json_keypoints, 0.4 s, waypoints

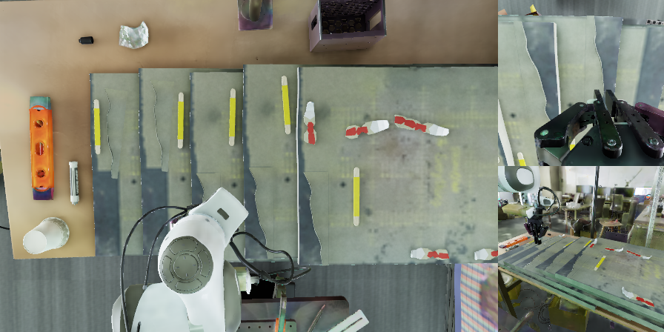R 450 80 147, -1 0 -100, -3 100 0, 13. Camera 614 9 1046, -6 -1 -100, 2 -100 1
{"arm": {"points": [450.8, 80.6, 267.5, 450.4, 64.0, 147.5, 449.5, 96.5, 147.4]}}

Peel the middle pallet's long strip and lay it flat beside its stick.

{"arm": {"points": [451.3, 80.1, 193.2, 452.5, 39.8, 73.2, 450.0, 120.1, 73.1]}}
